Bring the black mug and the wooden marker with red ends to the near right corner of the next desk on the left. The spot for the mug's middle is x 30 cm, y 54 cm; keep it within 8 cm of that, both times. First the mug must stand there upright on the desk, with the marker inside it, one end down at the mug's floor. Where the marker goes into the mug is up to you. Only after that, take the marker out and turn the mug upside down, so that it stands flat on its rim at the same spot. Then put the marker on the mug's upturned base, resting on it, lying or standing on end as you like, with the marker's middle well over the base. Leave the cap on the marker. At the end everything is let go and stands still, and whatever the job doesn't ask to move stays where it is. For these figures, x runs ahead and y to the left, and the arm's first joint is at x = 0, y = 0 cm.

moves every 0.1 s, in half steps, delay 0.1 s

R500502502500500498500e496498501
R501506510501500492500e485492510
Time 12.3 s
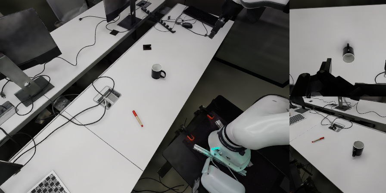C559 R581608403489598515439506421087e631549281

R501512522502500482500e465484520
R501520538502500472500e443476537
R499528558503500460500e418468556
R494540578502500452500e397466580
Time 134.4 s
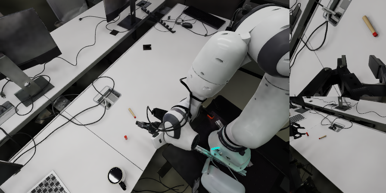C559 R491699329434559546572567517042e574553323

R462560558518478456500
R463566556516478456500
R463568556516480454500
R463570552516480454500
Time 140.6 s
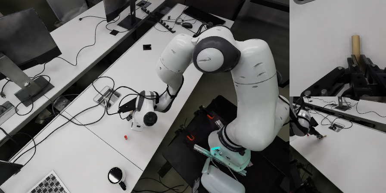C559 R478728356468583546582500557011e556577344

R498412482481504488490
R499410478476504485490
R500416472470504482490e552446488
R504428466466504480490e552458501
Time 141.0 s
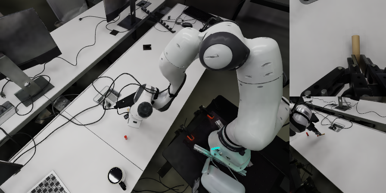C559 R477722354473589537584502555011e559573343

R509438463463504477490
R511446459461502475490
R514450455459502475490
R516454454459502473490
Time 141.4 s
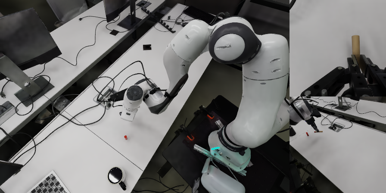C559 R474713349484597515586506550011e566570346

R517460448457502470490
R511466445455500470490
R505468444451500470490
R500470439449500471490
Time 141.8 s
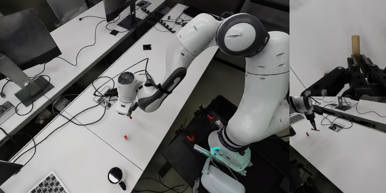C559 R476706344496600496588506546011e571571351

R496470435449500471490
R495474429447500471490
R494478423447500471490
R493482416445500473490
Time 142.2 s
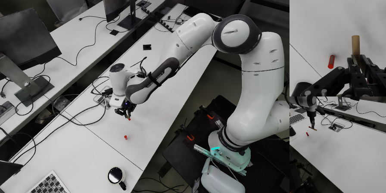C559 R475703337507596473591505542011e572578358

R491484412445500473490
R489486410445500473490
R487486410447498473490
R489486426458496479490
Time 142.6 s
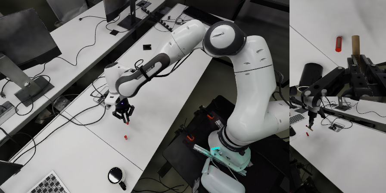C559 R474703329516586451593504537011e568589363

R491484432462494481490
R494482439464494483490
R495478443466494484490
R496476449472494486490
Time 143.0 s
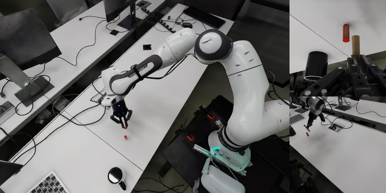C559 R472704321521575437594502535011e564599365

R500480456473494487490
R501482460473492487490
R503484462473492487490
R503486464473494489490
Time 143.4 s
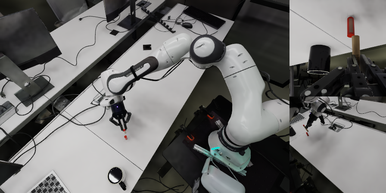C559 R471705318524567429594501533011e562605366

R502486466475494489490
R504484470481492492490
R505480476485490494490
R507476479490490497490
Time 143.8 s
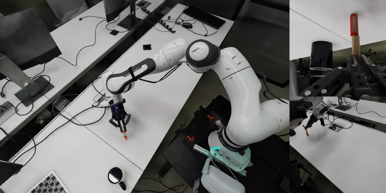C559 R470707316525559424595500531011e560611366

R508474481492488497490
R510474481494488497490
R510474481494488497490
R508478483496490498490
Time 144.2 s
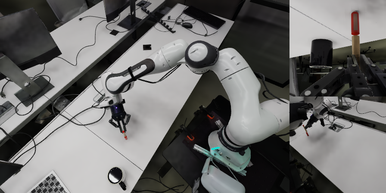C559 R470706315526558423595500532011e559612366

R507484491498494498490
R506490499
R507494505
R507496507
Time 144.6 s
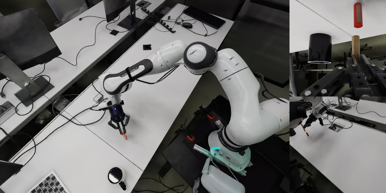C559 R470704312529556422594500535011e558612365

R505498507
R506500503
R504500499
R504502497
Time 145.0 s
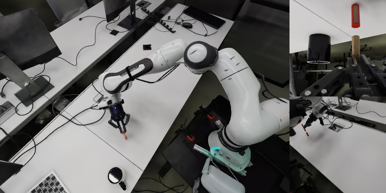C559 R471703314529556423594500535011e558611365

R505502495
R502502496
hold
hold
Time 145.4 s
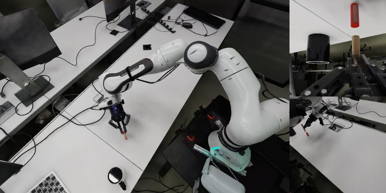C559 R471704313530556423593499536011e558611365

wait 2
R497504506
R495510509500500502490
R495510509
R493512507
R491516505
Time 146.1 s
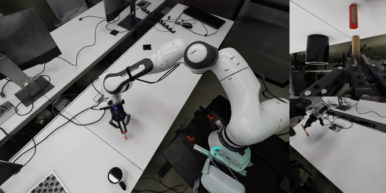C559 R472704314530556423593499536011e558611365

R489516505
R490518503
R488518500
R486518500
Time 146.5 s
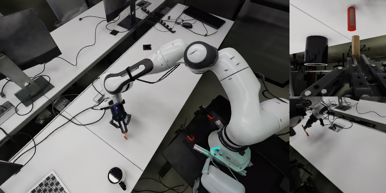C559 R472705314530556423593499536011e558611365

R486516498
R484514498
R484514498
R484514498
R484514498
R486512496
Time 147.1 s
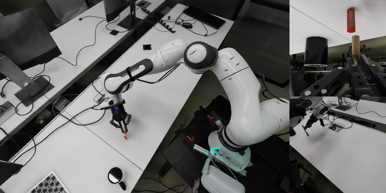C559 R472706315530556423593499536011e558611365

R488510498
R492508499
R496504501
hold
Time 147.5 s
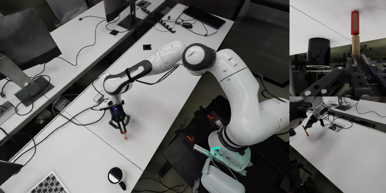C559 R470707314529556423593500536011e557613364

hold
R502496500
R502494498
R502494498
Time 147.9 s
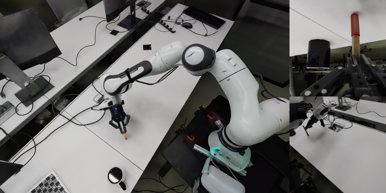C559 R470708315529557423593500536011e557614364

R502494498
R502496498
R504496499
R504498501
R504498501
R504500501
R504500501
R504502501
R504504501
R502504498
R502506498
R500506498
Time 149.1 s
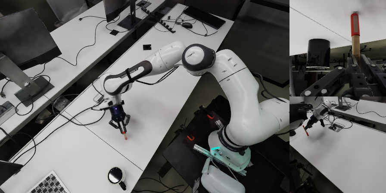C559 R471708315529556423593500536011e557614364

R500506500
R500506500
R500506500
R500508500
R500510500
R500510500
R500510500
R500510500
R500510500
R500510500
R500510500
R500510502
R500510502
R500510502
R500510502
R500510502
R500508502
R500508502
R500512502
R500516502
R500518502
R500520502
R500524502
R500526502
R500526502
R500526502
R500526502
R500526502
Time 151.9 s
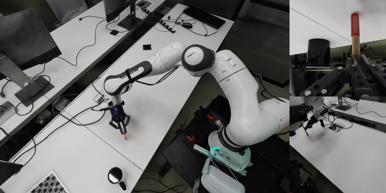C559 R471708314530555422593500536011e557615365

R500526502
R500526502
R500526502
R500526502
R500526502
R500526502
R500526502
R500526502
R500526502
R500518502
R500510502
R500504502
R500496502
R500490502
R500482502
R500476502
R500468502
R502462502
R502458502
R504460502
R506464503
R508468503
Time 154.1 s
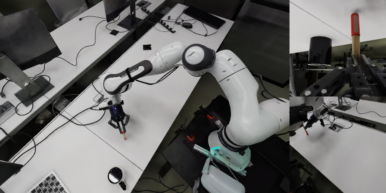C559 R470707314529555422593502536011e557615365

R510470501
R510472501
R510472501
R510474501
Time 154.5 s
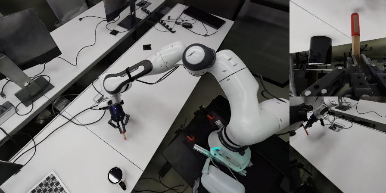C559 R470706314529555422593502536011e557614365

R508480501
R504488499
R502494498
R499500496
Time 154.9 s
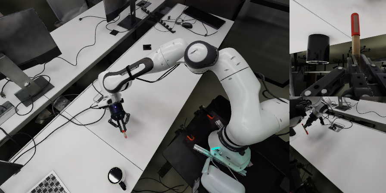C559 R471703315530557424593500537011e558611365

R498502498
R496504498
R496504499
R496506499
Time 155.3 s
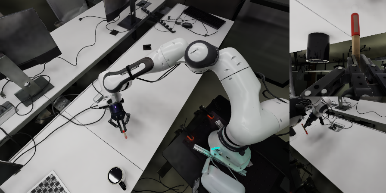C559 R471702314530557423593500536011e558611365

R496506499
R496506499
R496504499
R496504499
R494504499
R495498489506492513490
R494494481515486524490
R495488473524478533490
R504482470529474538490
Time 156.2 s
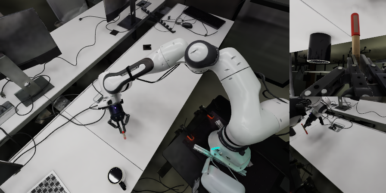C559 R470703313528559424593504538011e558610365

R511476473533472541490
R517474478535470541490
R522476483535470541490
R522478485535470541490
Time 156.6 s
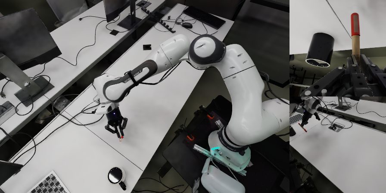C559 R468701307524573436586515549011e560602363

R522478485535472541490
R520478484535472543490
R518478482535470543490
R518476482537470543490
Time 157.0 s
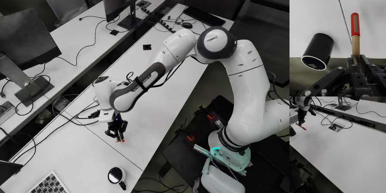C559 R468699302516585449575523562011e563592361

R516474482537470541490
R516472482535472541490
R514472484535472541490e535418462
R514472484535472543490
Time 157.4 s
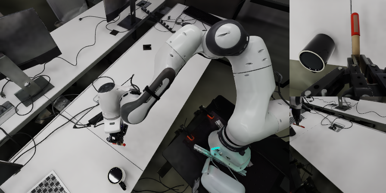C559 R468696297505593463561527575011e565583358

R512472481535474543490
R513472477535476541490
R512474467535476541490
R511476459535476541490
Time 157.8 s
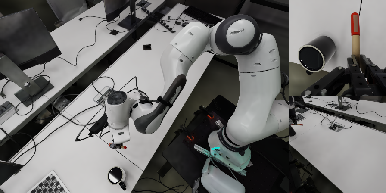C559 R468694293490596476545526586011e567575352

R509484447535478541490
R506490440535478541490
R505496430535478543490
R502496420535476543490
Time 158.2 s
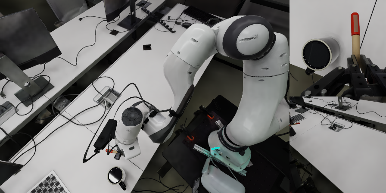C559 R469695285473596487529520594011e565567341

R502494420531478540490
R499488425526480536490
R494484437518484533490
R493484463511490524490
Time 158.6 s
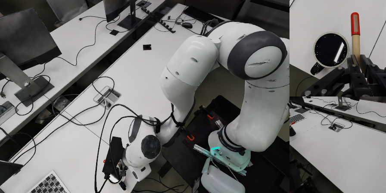C559 R470697273458591498515509598011e560563326

R494490471510492519490
R495494475508492517490
R495496473508492515490e495502491
R498496469506494513490
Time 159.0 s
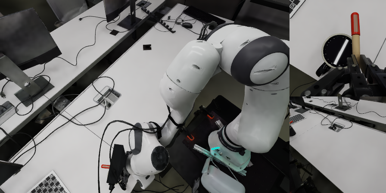C559 R469697269450587501509505599011e559562321

R498496466504494513490
R501498464502494512490
R503500464503494510490
R505502464503494510490
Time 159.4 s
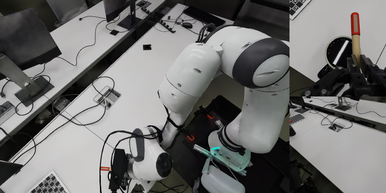C559 R468696266445584503507501600011e558562320

R504502468501494508490
R505502474499496506490
R507500479
R506500483
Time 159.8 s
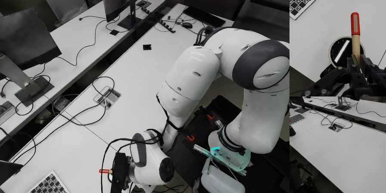C559 R468697264443582504505498600011e557562319

R506500483
R506500483
R506500485
R505500491
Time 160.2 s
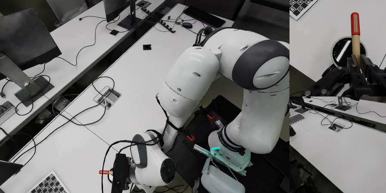C559 R468697263442582503505499600011e557563319

hold
hold
R499500504
R499500504
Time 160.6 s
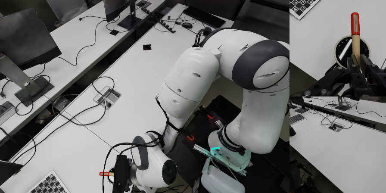C559 R469697262442581503504500600011e557563319

hold
hold
hold
hold
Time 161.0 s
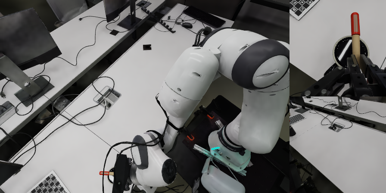C559 R469697262442581503505500600011e557563319

R504512497500498502490
R507522495
R509522495499500504490
R507526493
R505524493499500504490
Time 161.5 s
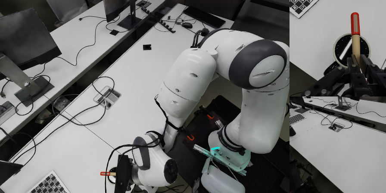C559 R470699262441581502503500600011e556564320

R503520492
R503520492
R501520494
R499514494
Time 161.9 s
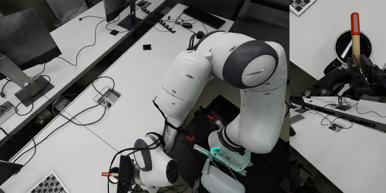C559 R471702261440580502503500600011e554566321

R499514496
R497514496
R497514496
R497514496
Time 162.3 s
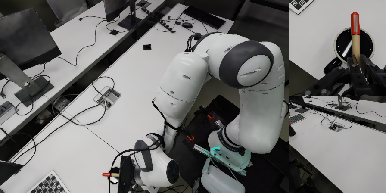C559 R471703261440580502503500600011e553567322

R494512497
R494508497
R494506497
R492504499
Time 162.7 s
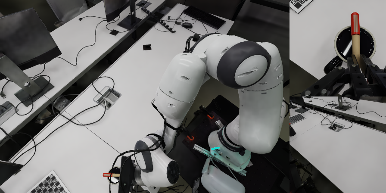C559 R471704261440580502503500600011e552568323

R492504499
R494506499
R496506499
R498506502
R502506502
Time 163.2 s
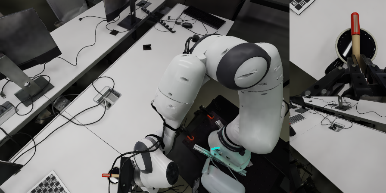C559 R470704260439579502503500600011e552568322

R503506504
R503506504
R503506504
R503506504
R502502502
R500500500
R500500500500502498525
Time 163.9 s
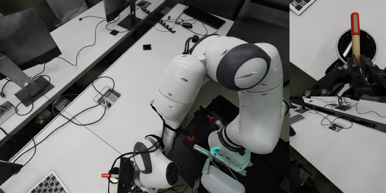C559 R470704260439579502503500600011e551568321

R502500500500502498525
R502500500500502498525
R500498498498502500515
R500494498498500500507
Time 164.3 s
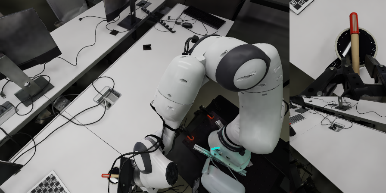C559 R470705261439579502504500600034e551568321

R498494498
R498494498
R500494498
R501494496
R502496496
R502496498
hold
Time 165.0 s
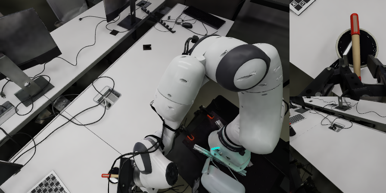C559 R470705260439579502504500600037e551568321

R501476504501500496500
R501456504
R499438508502498486511
R496426516503498478511
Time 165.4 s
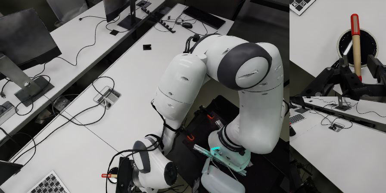C559 R470703260442581501505502600039e553567321

R491422521504496470520
R491424525505496464512
R490432527505494462524
R499452522504494470515
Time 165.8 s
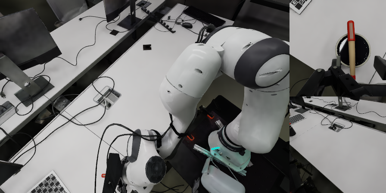C559 R469694261455589501507503600058e558562319

R501458522502492466513
R505462527505494460519
R503458527504494452514
R502470516503492464511e486524543
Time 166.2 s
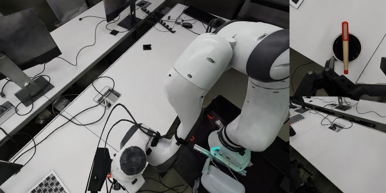C559 R467684265473596501507501600081e563559322

R501488504499492476500
R506506499498494486500
R510516497500494488500
R512514500501494490500
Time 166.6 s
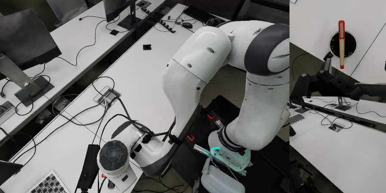C559 R466680266483598500506501600087e562561325

R510510499503496492500
R506504499503496494500
hold
hold
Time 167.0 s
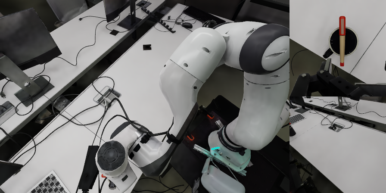C559 R467682266486599500504501600087e561562327

hold
hold
hold
hold
hold
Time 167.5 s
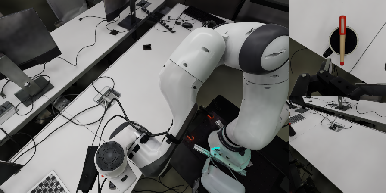C559 R468682266487599500503500600087e561562327

hold
hold
R499502504
R499502504
